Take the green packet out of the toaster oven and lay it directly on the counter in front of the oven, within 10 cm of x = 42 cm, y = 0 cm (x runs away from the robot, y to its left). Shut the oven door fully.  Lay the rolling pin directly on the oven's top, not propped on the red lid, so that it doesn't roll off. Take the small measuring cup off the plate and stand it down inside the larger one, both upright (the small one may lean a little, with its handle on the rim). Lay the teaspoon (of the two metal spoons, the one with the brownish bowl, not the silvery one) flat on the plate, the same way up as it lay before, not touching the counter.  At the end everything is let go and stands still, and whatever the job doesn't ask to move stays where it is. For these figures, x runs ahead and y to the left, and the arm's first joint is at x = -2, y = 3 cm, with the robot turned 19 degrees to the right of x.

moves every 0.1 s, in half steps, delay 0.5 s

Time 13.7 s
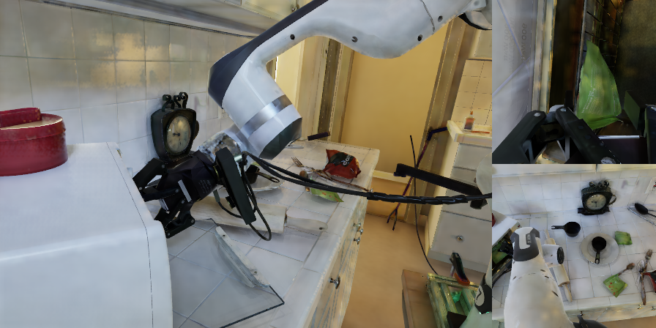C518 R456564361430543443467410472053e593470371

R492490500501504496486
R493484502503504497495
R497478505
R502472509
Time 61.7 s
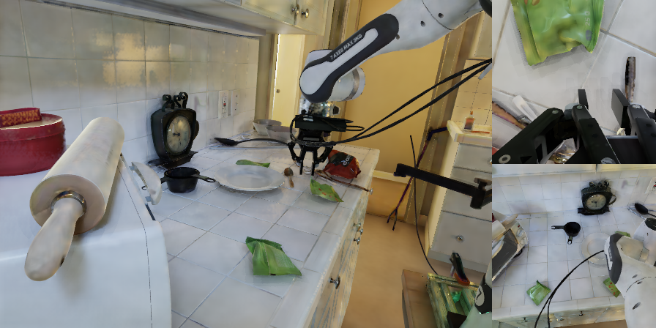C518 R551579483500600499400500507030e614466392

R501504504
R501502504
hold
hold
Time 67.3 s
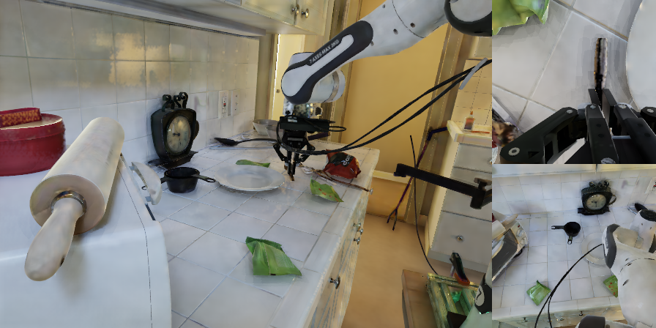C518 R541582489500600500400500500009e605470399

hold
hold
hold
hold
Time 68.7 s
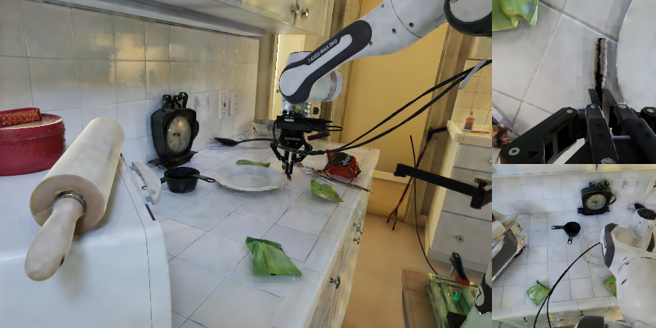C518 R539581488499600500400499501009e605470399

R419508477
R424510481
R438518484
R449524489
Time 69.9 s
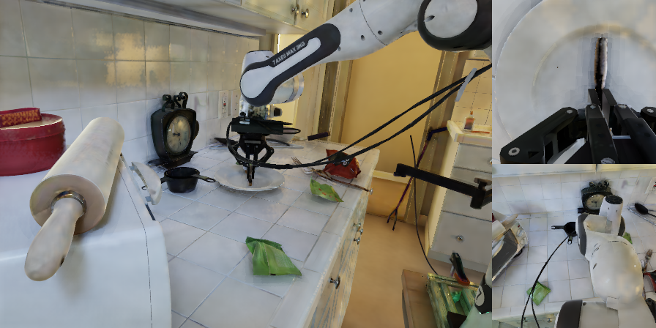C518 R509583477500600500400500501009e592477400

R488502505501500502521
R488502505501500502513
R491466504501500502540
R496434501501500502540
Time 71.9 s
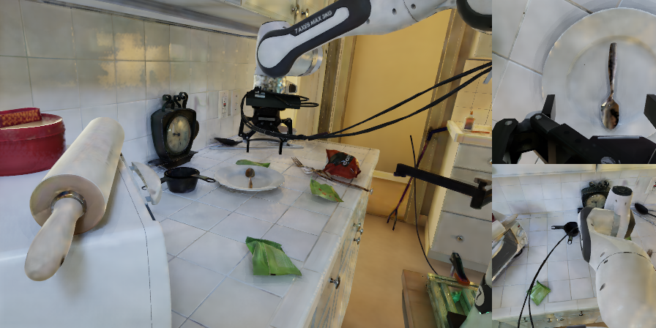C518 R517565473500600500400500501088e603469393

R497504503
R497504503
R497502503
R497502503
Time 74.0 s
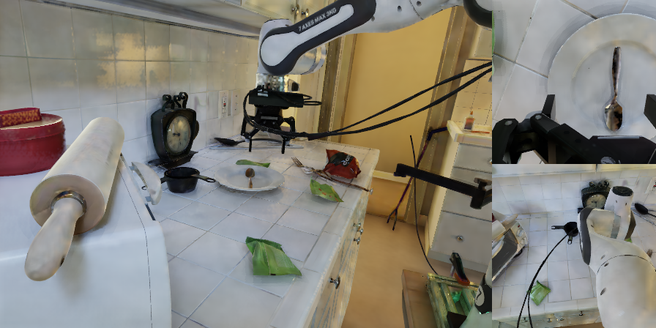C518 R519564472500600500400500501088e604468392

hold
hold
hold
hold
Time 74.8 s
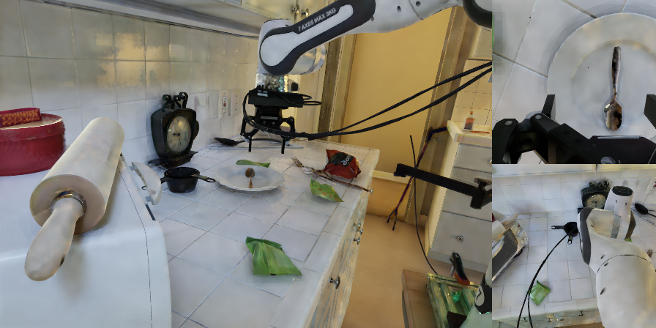C518 R519564472500600500400500501088e604468392

done
